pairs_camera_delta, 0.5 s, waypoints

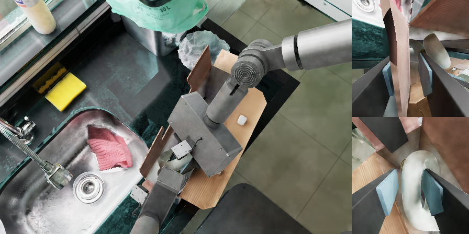R 15 100 727, -36 62 70, -55 -74 37, 34. L -30 161 710, 11 -15 98, 43 -88 -19, 27. Camera 940, 0 -33 -94

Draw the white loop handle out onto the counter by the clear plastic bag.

R: position x=+0 y=+3 z=+4 rotation rx=+0.0 ry=+0.0 rz=-0.1 grip=-1 | L: position x=+2 y=+2 z=+5 rotation rx=-0.5 ry=+0.6 rz=-0.4 grip=-2
